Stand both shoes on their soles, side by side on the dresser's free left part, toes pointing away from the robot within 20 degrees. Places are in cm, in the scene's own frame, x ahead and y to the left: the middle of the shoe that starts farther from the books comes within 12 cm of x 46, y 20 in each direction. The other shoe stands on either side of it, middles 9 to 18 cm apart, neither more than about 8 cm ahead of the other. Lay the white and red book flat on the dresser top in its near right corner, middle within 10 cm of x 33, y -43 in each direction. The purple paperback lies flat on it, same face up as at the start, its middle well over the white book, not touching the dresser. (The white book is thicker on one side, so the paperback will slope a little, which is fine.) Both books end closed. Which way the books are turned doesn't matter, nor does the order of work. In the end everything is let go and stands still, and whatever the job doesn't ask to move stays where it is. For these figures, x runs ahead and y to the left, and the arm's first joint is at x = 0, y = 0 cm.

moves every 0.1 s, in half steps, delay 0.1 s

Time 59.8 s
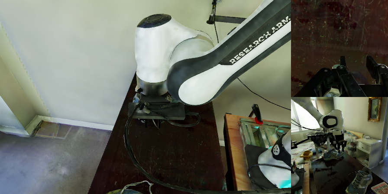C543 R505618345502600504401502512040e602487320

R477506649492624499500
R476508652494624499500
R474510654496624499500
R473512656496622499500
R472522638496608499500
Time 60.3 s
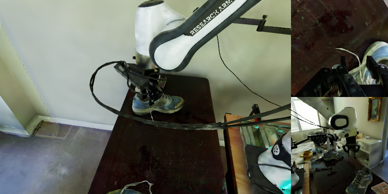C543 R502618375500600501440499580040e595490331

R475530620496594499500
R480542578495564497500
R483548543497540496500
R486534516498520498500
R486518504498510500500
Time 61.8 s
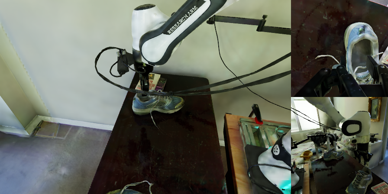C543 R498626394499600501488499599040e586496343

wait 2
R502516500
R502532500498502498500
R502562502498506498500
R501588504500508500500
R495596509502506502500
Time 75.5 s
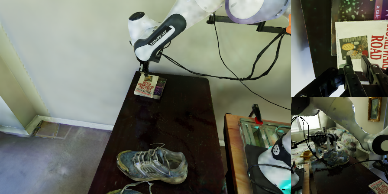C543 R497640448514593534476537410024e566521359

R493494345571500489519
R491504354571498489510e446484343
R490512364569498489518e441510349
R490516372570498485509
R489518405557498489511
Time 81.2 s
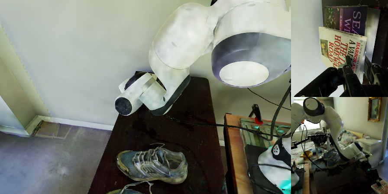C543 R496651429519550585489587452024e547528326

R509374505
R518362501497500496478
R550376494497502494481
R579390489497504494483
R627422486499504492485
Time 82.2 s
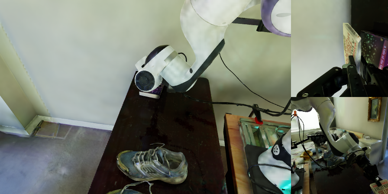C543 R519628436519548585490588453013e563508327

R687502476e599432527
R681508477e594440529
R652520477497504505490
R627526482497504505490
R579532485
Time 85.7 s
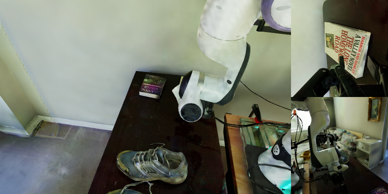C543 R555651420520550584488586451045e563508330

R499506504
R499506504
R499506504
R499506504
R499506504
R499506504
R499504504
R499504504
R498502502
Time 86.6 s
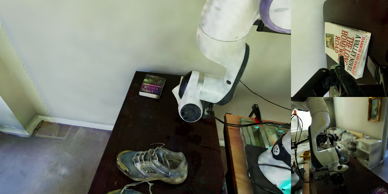C543 R555651420520550584489587451045e562509330

hold
hold
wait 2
R499488494494502501500
R498474488490502504500
R491444479479502505500
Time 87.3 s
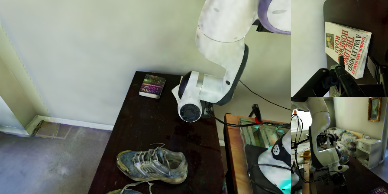C543 R555651420521550584489587452045e563508330

R487414470467500509500
R469416487450500514509
R458430501434500519509
R449460520428500520517
R454474530444498517511
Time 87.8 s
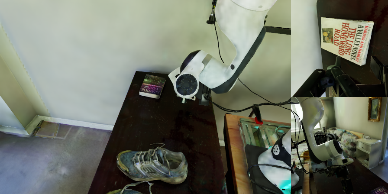C543 R549642421519573565481568429056e577498334

R451492534454496516508
R452506528461494512500
R443514525459494511511
R446516529461494510511
R442518542457494511511
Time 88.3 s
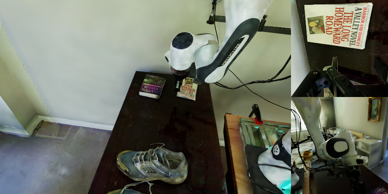C543 R541640427513589543475545414069e584497342

R449518537463494510500
R441520546453494510509
R431522552443494511509
R431520548445494511513
R438520544455494509500
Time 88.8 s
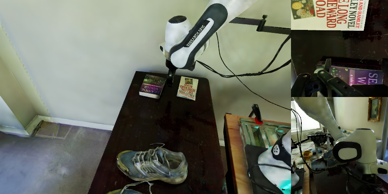C543 R532641435503599516472516405085e585502354

R457522525472494502500
R471520507484494499500
R478516491489496498500
R485510484491496497500
R492504485493496497500
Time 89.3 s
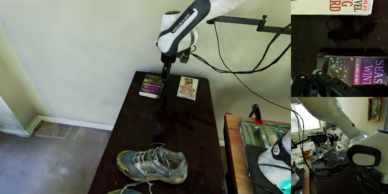C543 R526643441499600503473503404089e584508363

R496500488493496497500
R499500492
R499502494
R500502498
hold
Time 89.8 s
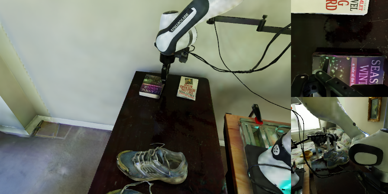C543 R525643440500600500475500403089e583509363

hold
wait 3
R508516501
R514532500500502500500
R524556500
R529576501502504502500
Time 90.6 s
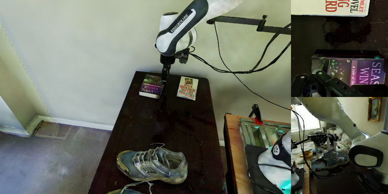C543 R527645440501600499474499403089e583510364

R521586505
R512588502505502503500
R500570502505500503500
R492550503505500503500
R475528510507500503500
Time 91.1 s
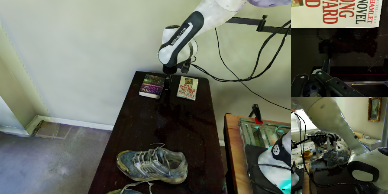C543 R531661439502600497473498404089e581516370

R464514518507500503500
R447506523507502503500
R433504525507504503500
R427506524506506501500
R423506523504508499500
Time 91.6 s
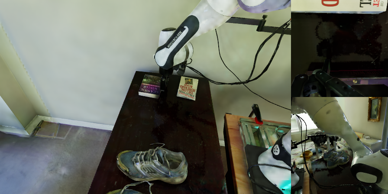C543 R523662442500600499473499404089e578520371

R418506521504508497500
R417506524504508497500
R417506526504508497500
R419508527504508497500
R426508528504508497500
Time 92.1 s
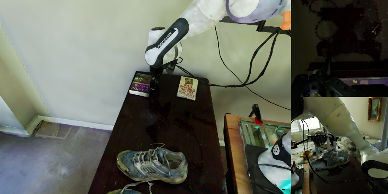C543 R511662444499600498471498404089e574526373

R431508527504508497500
R445506525504508497500
R455502521506508497500
R476476514506506497500
R491448508506504497500
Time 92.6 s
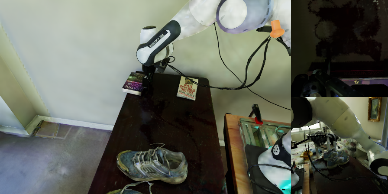C543 R502662447499600498468498405089e570532374

R487424496515504494500
R479404483527504490500
R451408461549504480500e453430394
R432418442568502471500
R412440433580502469500
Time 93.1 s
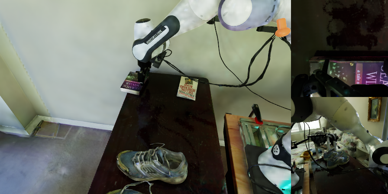C543 R496651447504599509467510406089e567528367

R402458435587500472500
R406476456589500476493
R410490484590500477493
R414504506587500476490
R406510521587498476495
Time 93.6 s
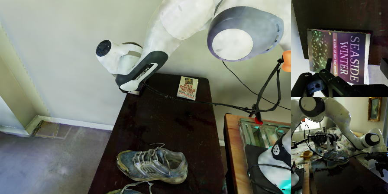C543 R477646433524578557475562425081e548533341

R411508528576498480494
R418504529565496486500
R438494530545494493500
R454482532532494499500
R468472529521496503500
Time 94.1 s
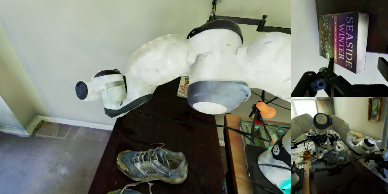C543 R468651433531556577484583446075e539553331

R478466526517496503500
R481468519513498504500
R484474515512498502500
R489482510511498502500
R493492505506498501500
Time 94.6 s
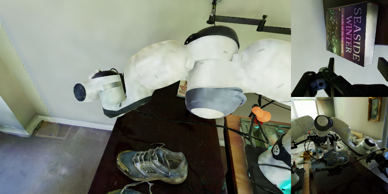C543 R466648436530551580484586451075e538556332

hold
hold
hold
hold
hold
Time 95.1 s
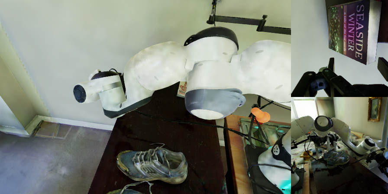C543 R465647437530550582484587453075e538558332

hold
R503512504
R506524509
R509540519
R511554529
R510556537
R509552543
R504542548
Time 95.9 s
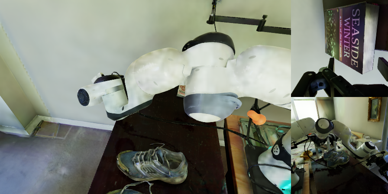C543 R468653439531548582485588454075e538561333

R502536548497498505500
R499530545497498505500
R498528539497498505500
R495524529497496505460
R491520522497496505460
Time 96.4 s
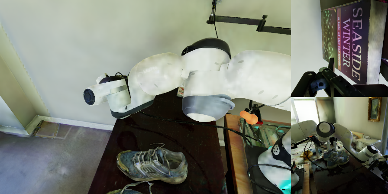C543 R471658447532548582484588455071e539567338

R490514514497496505460
R489510510496496503460
R491508509496496503460
R491508508494498503460
R493510507494498503460
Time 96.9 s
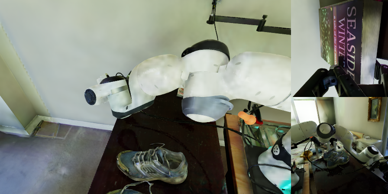C543 R471659448531547582484588455047e539568339

R493512507494498503460
R495512505494498503490
R496514501494498501490
R498514498494498501490
R497516496494498501490
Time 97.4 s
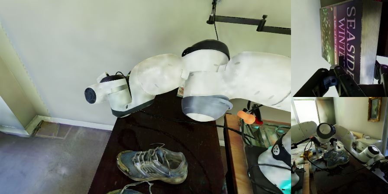C543 R470658449531548582483588455047e540568340

R497516496494498501490
R499516496494498501490
R499516496494498501490
R500498498494498501490
R500480498494498501490
R500446500494498501490
R502414502
R508386501
R516368497496502499460
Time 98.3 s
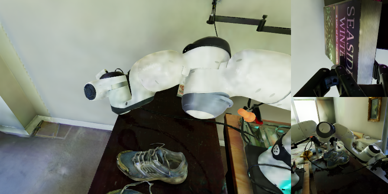C543 R468652452528549583483587454039e540564340

R531368491496504499461
R544376483497504496465
R584402468497502496470
R623420460499502494470
R664440451501502494470
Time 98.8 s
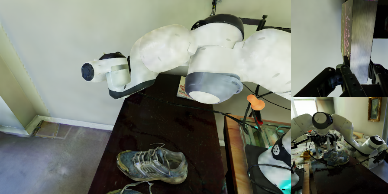C543 R469635454527551582482586452030e541550338

R696452444501504496490
R712462435499506496490
R720468430498506498490
R719474426496506501490e580350443
R717476425494506501490e583358452
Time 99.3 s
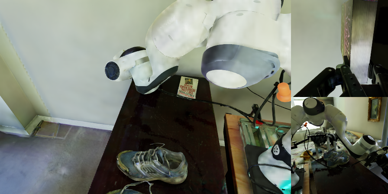C543 R499630452527547584486588455030e547529328

R715482425494504501490
R711484426494504503490
R707488426494504503490
R705492425494504503490
R675506431495504505490
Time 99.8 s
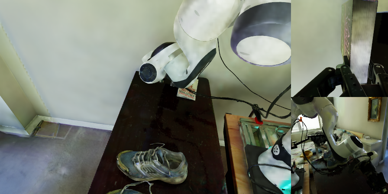C543 R532628447527548584487588454030e555516323

R648518436495504505490e555442489
R599530448497504505490e530468497
R560536458
R533534468
R521530478
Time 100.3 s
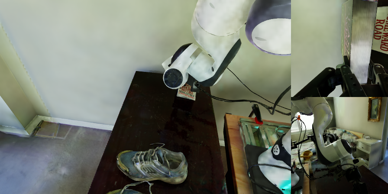C543 R548633441528550582486586452030e558512321

R521522482502502502514
R520514487504502501505
R516514483504502501509
R513520478
R511528470502502502509
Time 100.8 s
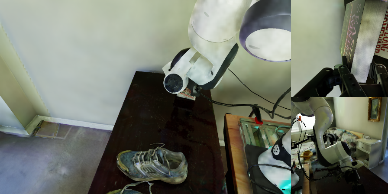C543 R548638439527551582485586451037e556514321

R511532466502502502506
R508534464504502501510
R508534464504504501506
R508534464504504501510
R511532466504504501505
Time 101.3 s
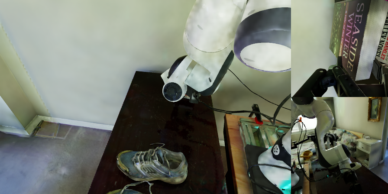C543 R546645434526551582486586450051e553518320

R513532466504506501509
R513530466506506501505
R509516456506508501506
R506502450506508501500e511484482
R506488448508506501500e521472478
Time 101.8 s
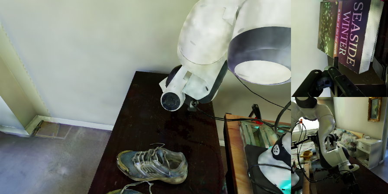C543 R544653428526553581486585449062e550521318

R508478446508506501500
R513474455508506501500
R523472464506508501500
R530474473506508501500
R537474476504508501500
